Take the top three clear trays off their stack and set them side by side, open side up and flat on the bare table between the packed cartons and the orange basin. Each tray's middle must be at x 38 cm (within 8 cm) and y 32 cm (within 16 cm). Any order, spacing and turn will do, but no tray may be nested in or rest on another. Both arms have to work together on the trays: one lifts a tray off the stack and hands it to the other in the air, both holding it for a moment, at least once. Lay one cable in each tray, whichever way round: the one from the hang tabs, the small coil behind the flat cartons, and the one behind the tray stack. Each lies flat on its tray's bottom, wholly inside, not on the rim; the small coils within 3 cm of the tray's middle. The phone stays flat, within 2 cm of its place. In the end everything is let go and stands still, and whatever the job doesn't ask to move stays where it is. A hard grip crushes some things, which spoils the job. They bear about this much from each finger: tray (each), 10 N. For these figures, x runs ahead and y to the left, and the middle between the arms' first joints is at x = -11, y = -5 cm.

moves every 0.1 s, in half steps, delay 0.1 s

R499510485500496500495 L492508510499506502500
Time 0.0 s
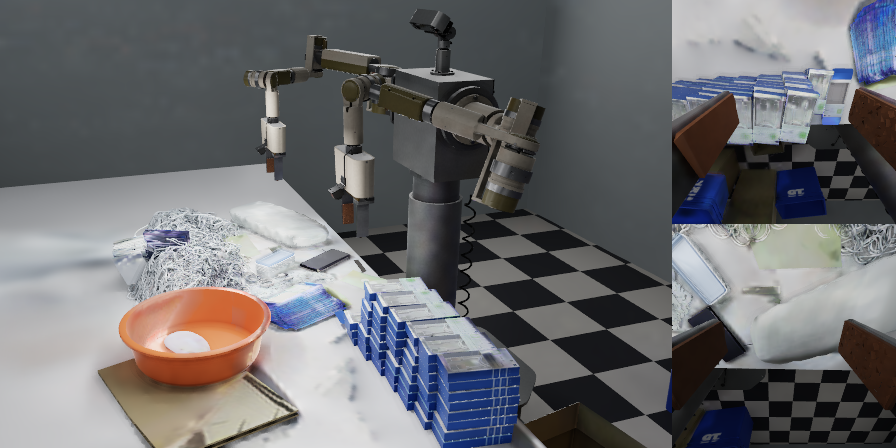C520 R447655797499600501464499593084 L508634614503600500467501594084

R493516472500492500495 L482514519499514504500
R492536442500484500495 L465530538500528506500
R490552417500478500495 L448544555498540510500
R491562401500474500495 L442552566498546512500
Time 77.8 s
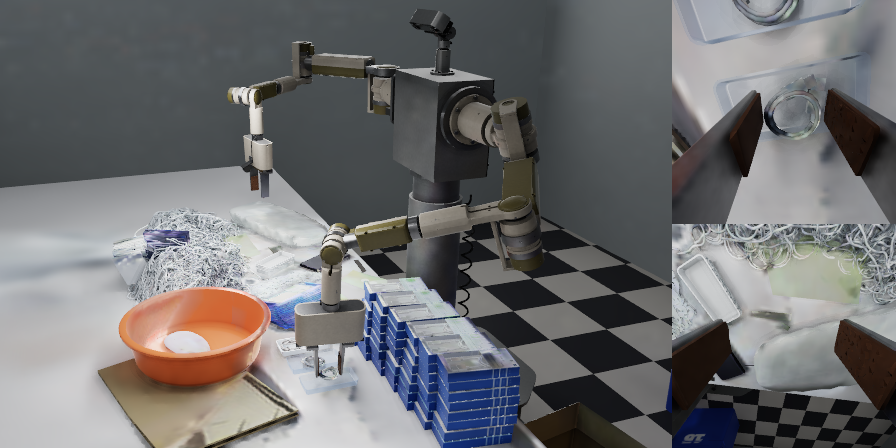C520 R436667785500600500452500588078 L493711587497599514598500519046

L500516500
L500518500
L500518500
L502512501
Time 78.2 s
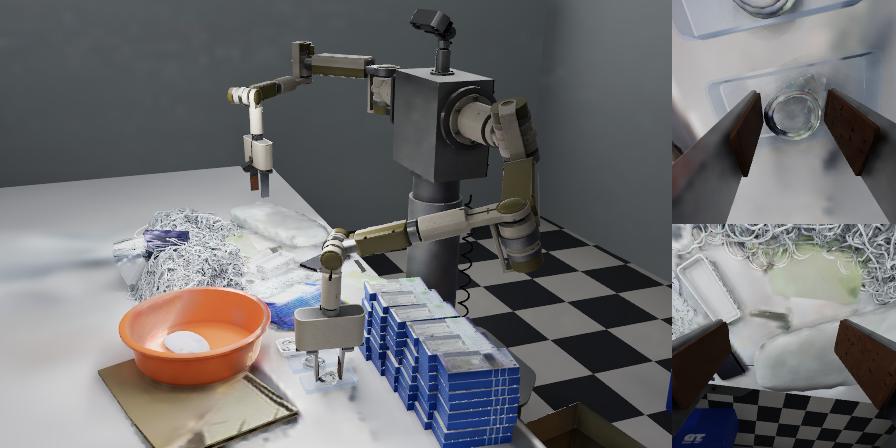C520 R436667785500600500452500588078 L493714587497599514598500519046

L501508503
L500504500
hold
hold
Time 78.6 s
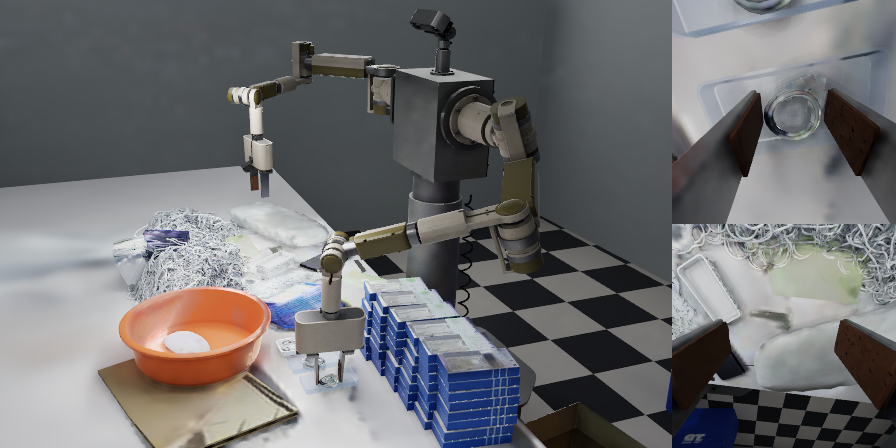C520 R436667785500600500452500588078 L493715587497599514598500519046

hold
L499500502500500500514
L500500500500500500512
hold
hold
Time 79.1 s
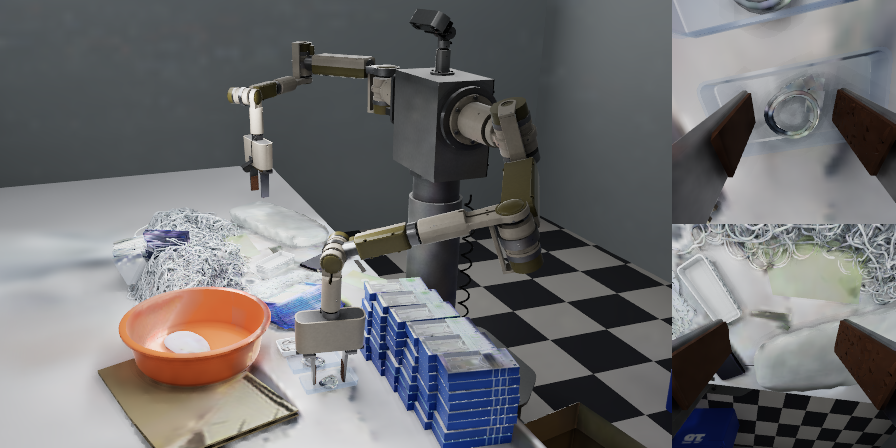C520 R436667785500600500452500588078 L493715587497599514598500519058

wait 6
L500494500
L500486500
L495466509
L492450516
L486432531
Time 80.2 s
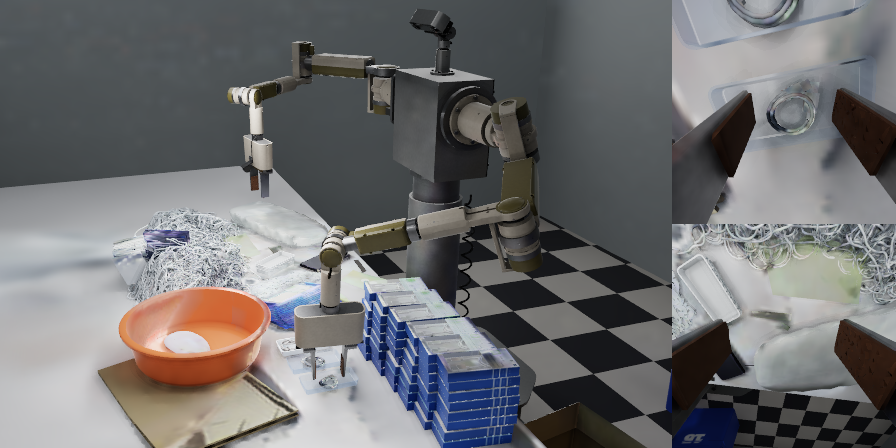C520 R436667785500600500452500588078 L493709589497599513598500519058

L484420543
L480412548500500500526
L478408547500500500526
L480412544499500502508
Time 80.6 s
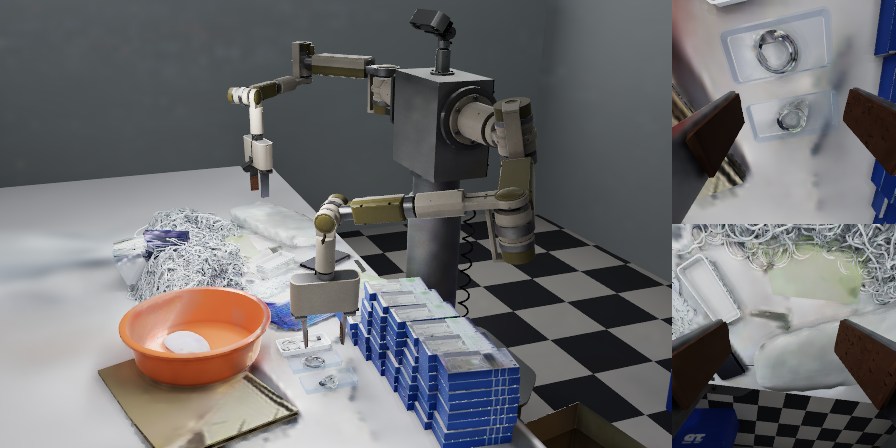C520 R436667785500600500452500588078 L490692598498599514598499519084

L482418538
L488440527
L491462518
L495482507
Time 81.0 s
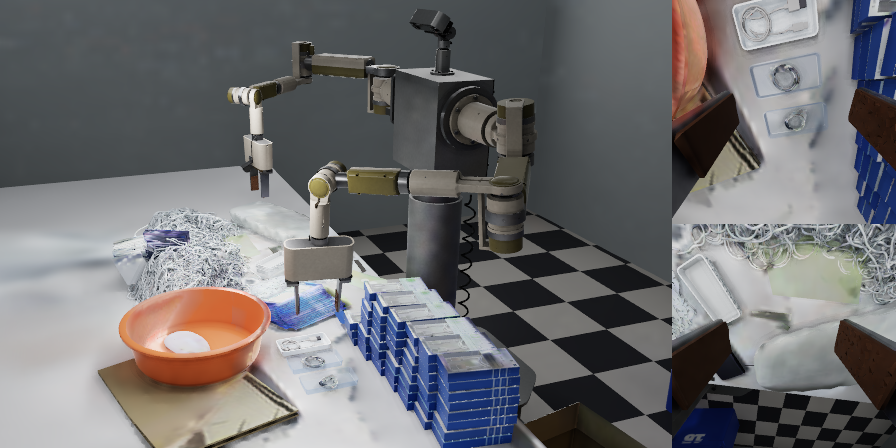C520 R436667785500600500452500588078 L487679604497599513598500519084

L499496502
hold
hold
hold
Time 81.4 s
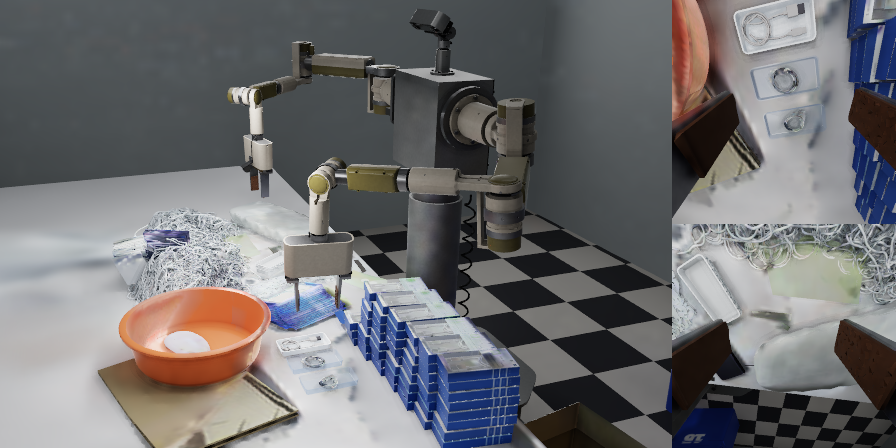C520 R436667785500600500452500588078 L487678605497599513598500519084

hold
hold
hold
hold
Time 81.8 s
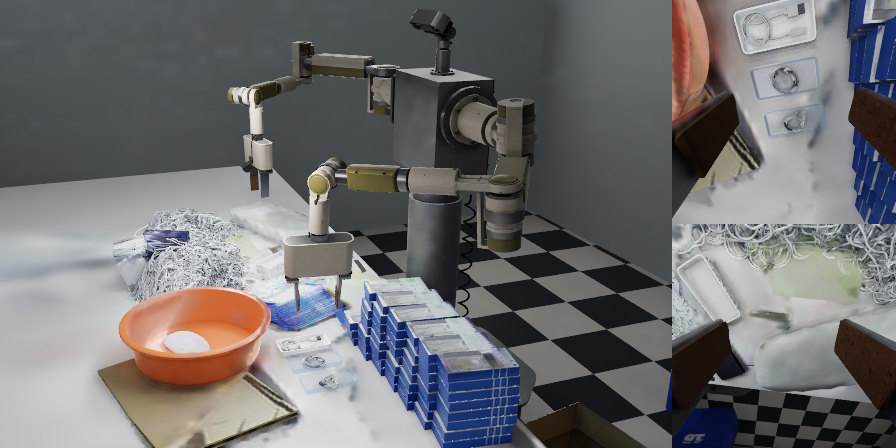C520 R436667785500600500452500588078 L487678605497599513598500519084

hold
hold
hold
hold
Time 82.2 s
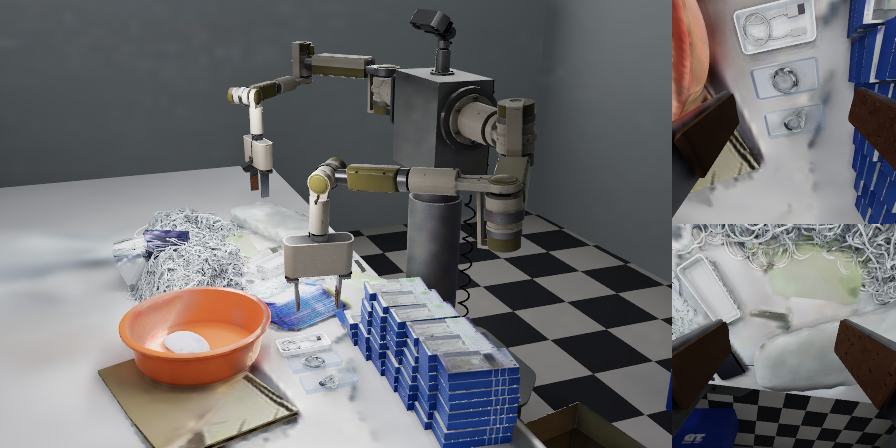C520 R436667785500600500452500588078 L487678605497599513598500519084

hold
hold
hold
hold
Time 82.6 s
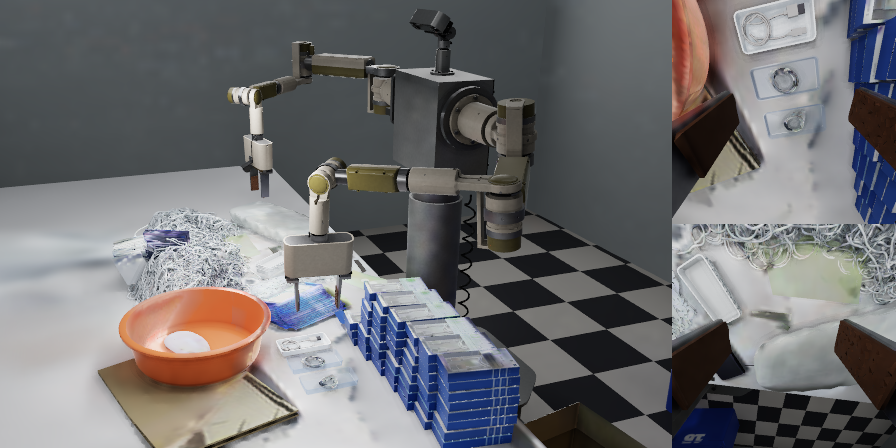C520 R436667785500600500452500588078 L487678605497599513598500519084

done
